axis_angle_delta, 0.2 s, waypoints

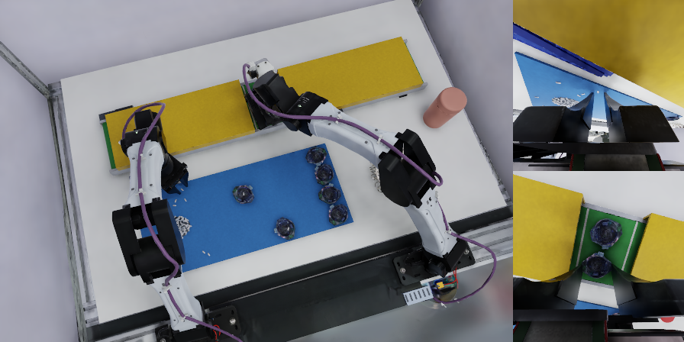R 495 -8 50, 62 16 -77, 25 -97 0, 58. L 364 271 21, -2 0 -100, 57 -82 -1, 21. Camera 44 151 1052, 28 -8 -96, -27 -96 0

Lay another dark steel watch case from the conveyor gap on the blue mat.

right position: -1.4 0.8 3.1; rotation: 0.19 0.16 0.97 1.4; gripper: 1.7
left position: 0.1 0.1 1.0; rotation: 0.92 -0.40 -0.06 0.5; gripper: 2.1
